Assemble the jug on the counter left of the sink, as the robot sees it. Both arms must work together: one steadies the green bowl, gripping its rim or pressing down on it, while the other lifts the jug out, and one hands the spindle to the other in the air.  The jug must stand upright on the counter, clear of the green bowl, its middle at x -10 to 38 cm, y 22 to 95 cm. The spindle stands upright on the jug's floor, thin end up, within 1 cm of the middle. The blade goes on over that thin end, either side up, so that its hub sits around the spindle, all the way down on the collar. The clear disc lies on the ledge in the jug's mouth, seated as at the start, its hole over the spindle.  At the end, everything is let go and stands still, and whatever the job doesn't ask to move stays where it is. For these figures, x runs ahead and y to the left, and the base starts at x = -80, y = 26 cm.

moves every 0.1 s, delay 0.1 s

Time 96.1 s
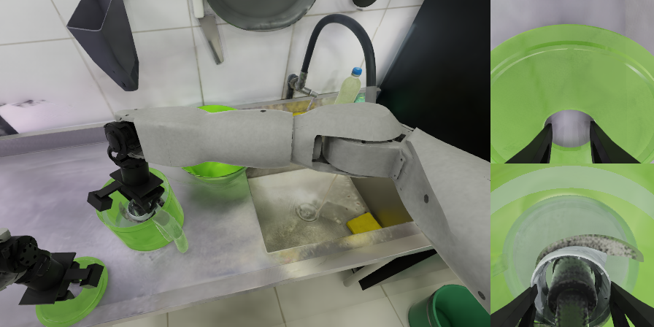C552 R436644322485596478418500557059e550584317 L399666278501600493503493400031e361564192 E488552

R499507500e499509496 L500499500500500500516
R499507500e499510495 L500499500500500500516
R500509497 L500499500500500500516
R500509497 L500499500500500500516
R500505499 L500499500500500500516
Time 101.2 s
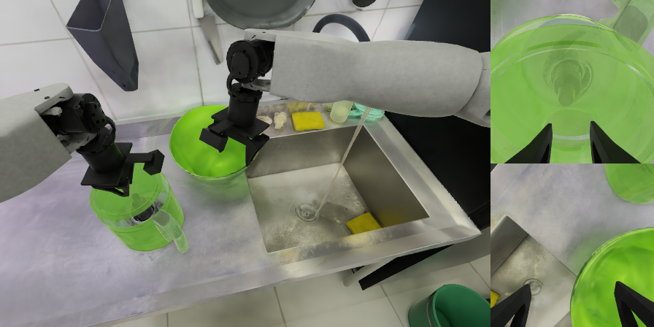C552 R496612337485597479418499557071e608560319 L434622321501600498502498400031e369566236 E488552

R501498498 L498497506503499500516
R501498499 L498502502501499500516
R501498499 L498505500500499501516
R501498499 L498506500500500501516e500494501
R501498500e501493500 L499504501500500500516e500494501
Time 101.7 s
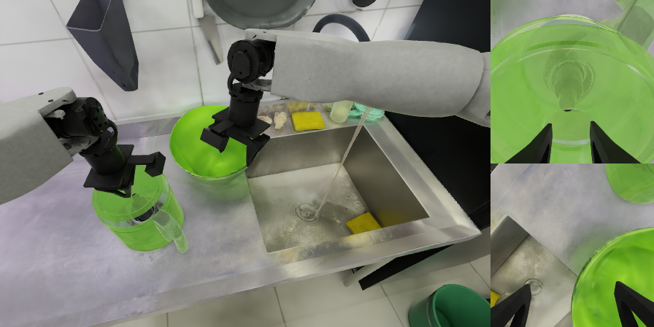C552 R496612336485597479418499557071e608560319 L434624322500600500502500400031e368565236 E488552

Re501493500 L499497502500500500516
R500498501 L499491505502500500516
L499494503501500500516
L500497501500500500516
L500497501500500500516
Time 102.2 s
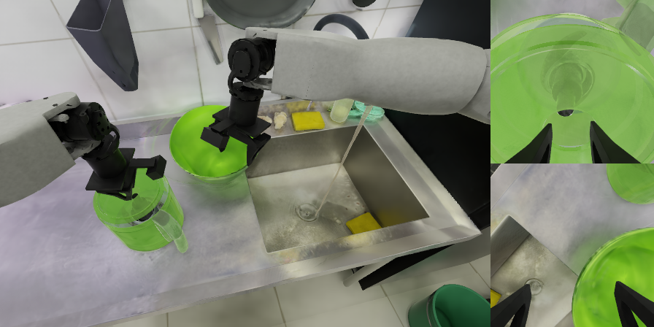C552 R496611336485597479418500557071e608558319 L434625322500600499502499400031e368564236 E488552

L499497501501500500516
L499498501501500500516
L499498500500500500516
L500498500500500500516
L500498500500500500516
L500499500500500500516
L500499500500500500516
L500502501500500500516
L500506501500500500516
L500509501500499500516
L501511500499500500516
L501512499499500500516
L501512499500500500516
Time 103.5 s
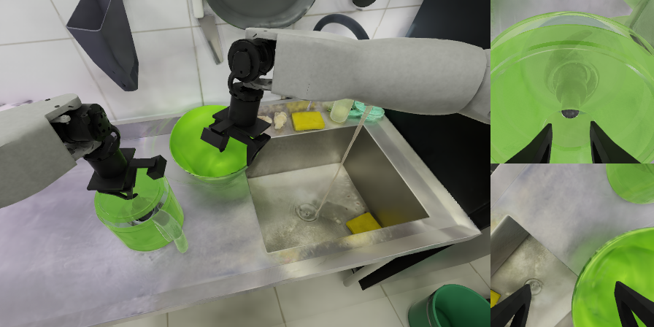C552 R496611336485597479418499557071e608558319 L434627323500600500502500400031e369565236 E488552

L501511498499500500516
L501511498499500500516
L501508499499500500516
L502508499500500500516
L501508499500500500516
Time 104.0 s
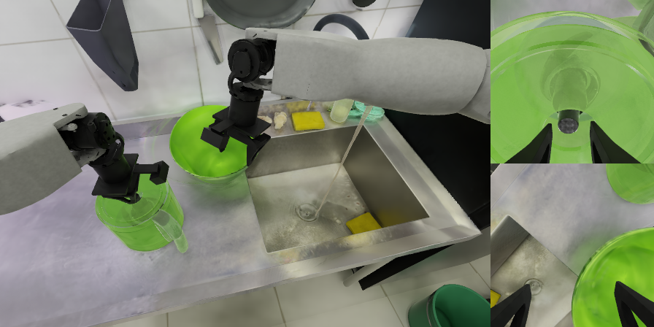C552 R496611336485597479418499557071e608558319 L434631322500600500502500400031e369566236 E488552

L501507498499500500516
L501507498499500500516
L501508499500500500516
L501506499500500500516
L501504499500500500516
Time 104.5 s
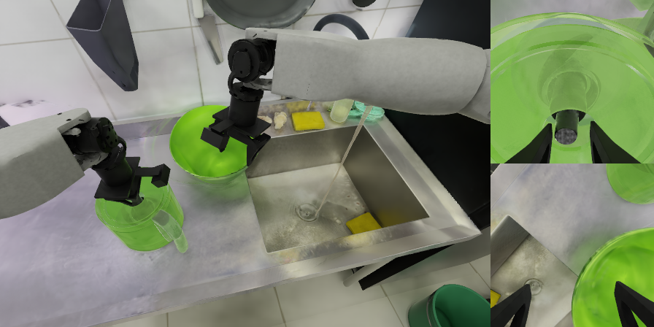C552 R496611336485597479418499557071e608558319 L434634322501600500502500400031e369567236 E488552

L501503500500500500516
L501503500500500500516
L501503500500500500516
L501502500500500500516
L500501500499500500516
L500501500499500500516
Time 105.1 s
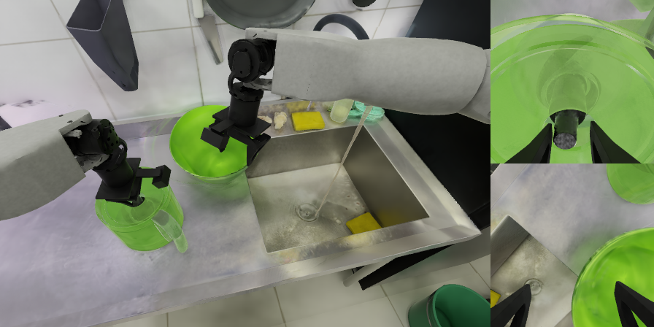C552 R496611336485597479418499557071e608558319 L435634322501600500503500400031e369568236 E488552

L500501500500500500516
L500499499500500500496
L500498499
L500498499
L500498500
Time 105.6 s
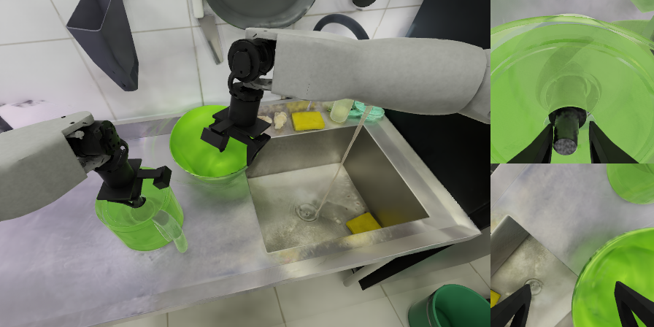C552 R496611336485597479418499557071e608558319 L435635322501600500503500400029e369568237 E488552

L499498500
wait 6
L500494500
L501490500
L500486501
L499483502
L499477501
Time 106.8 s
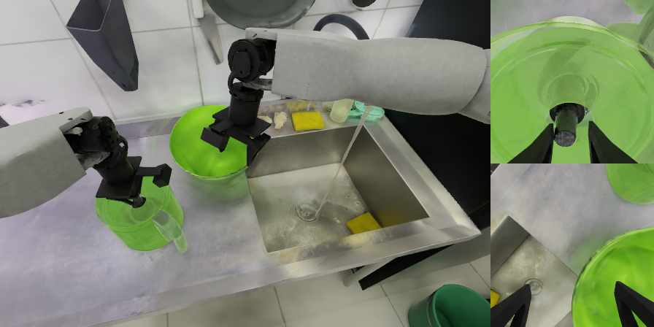C552 R496611336485597479418499557071e608558319 L435632322501600500502500400029e369567237 E488552

L499472500
L498463501
L498457501
L498471501
L499488501
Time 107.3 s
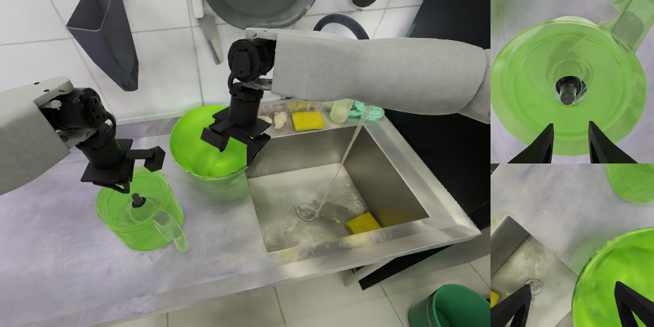C552 R496611336485597479418499557071e608558319 L435617323500600500502500400029e368562237 E488552

hold
L499502498
hold
hold
hold
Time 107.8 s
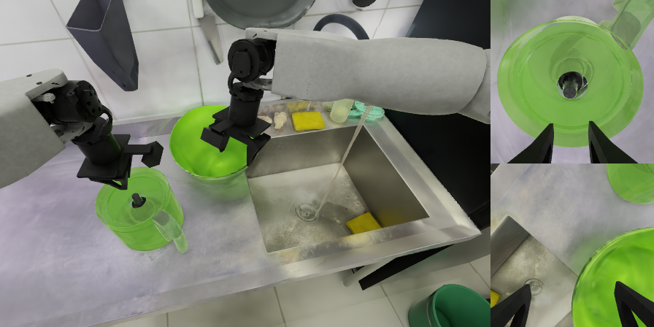C552 R496611336485597479418499557071e608558319 L435616323500600500502500400029e368560236 E488552

L489486495500500500540
L479474489500500500540
L471465486501500500540
L469462488502499501528
L470465487501499501517e491480473
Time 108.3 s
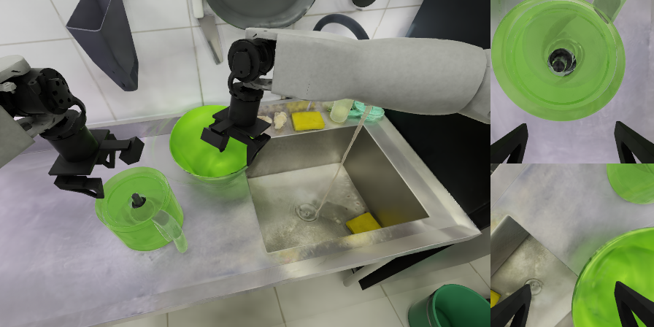C552 R496611336485597479418499557071e608558319 L427607318500600500502500400077e365557230 E488552

L472466487501500500507e493480474
L482474492
L491483499
L499495501
L502501500
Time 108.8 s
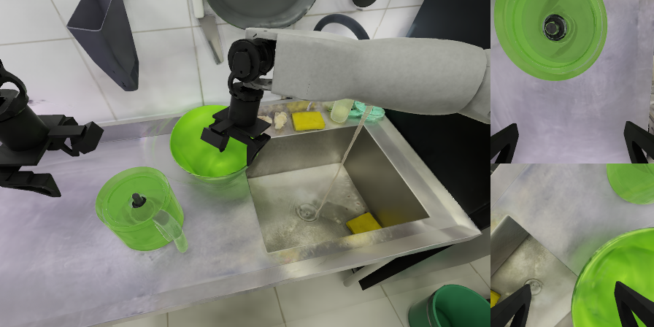C552 R496611336485597479418499557071e608558319 L418597314501600501503501400088e363552221 E488552

L502500501
L502499501
hold
hold
hold
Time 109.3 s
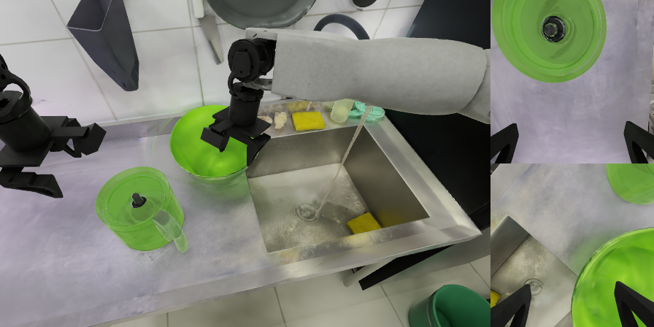C552 R496611336485597479418499557071e608558319 L418597314501600501502501400088e363552221 E488552

hold
hold
hold
hold
hold
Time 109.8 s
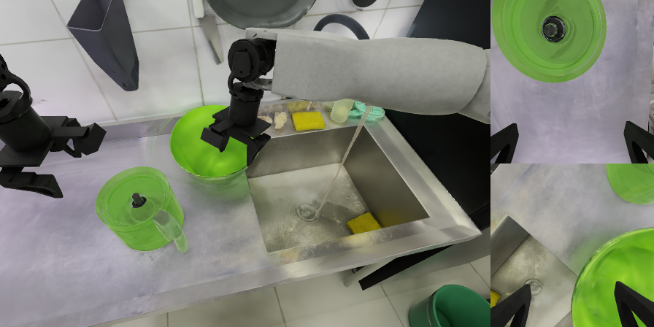C552 R496611336485597479418499557071e608558319 L418597314501600501502501400088e363552221 E488552

hold
hold
hold
hold
hold
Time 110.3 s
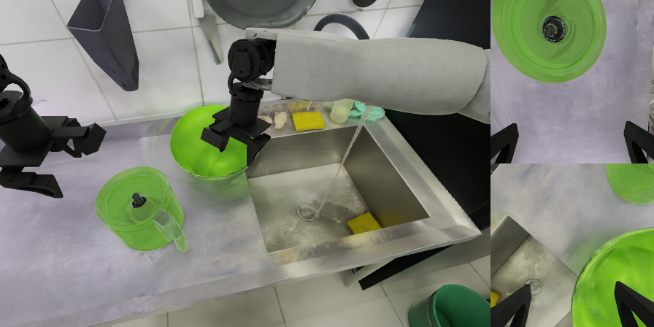C552 R496611336485597479418499557071e608558319 L418597314501600501502501400088e363552221 E488552

done
